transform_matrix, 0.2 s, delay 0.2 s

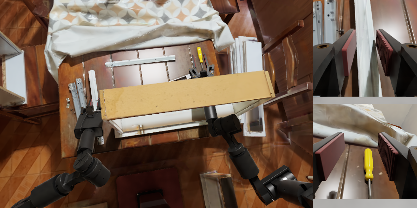R 672 -280 82, 96 -11 -26, -3 -96 26, 44. L 529 210 54, 70 -3 -72, -4 -100 -1, 26. Camera 259 60 994, 23 -12 -97, -15 -99 8
right matrix: 0.282 -0.033 0.959 0.672 0.244 -0.964 -0.105 -0.280 0.928 0.263 -0.264 0.082; gripper: 0.044
left matrix: 0.715 -0.042 0.698 0.529 -0.035 -0.999 -0.025 0.210 0.698 -0.006 -0.716 0.054; gripper: 0.026

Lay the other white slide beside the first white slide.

right matrix: 0.283 -0.033 0.959 0.672 0.244 -0.964 -0.105 -0.280 0.928 0.263 -0.264 0.082; gripper: 0.046
left matrix: 0.626 -0.481 0.614 0.575 -0.365 -0.876 -0.315 0.214 0.689 -0.027 -0.724 0.062; gripper: 0.000
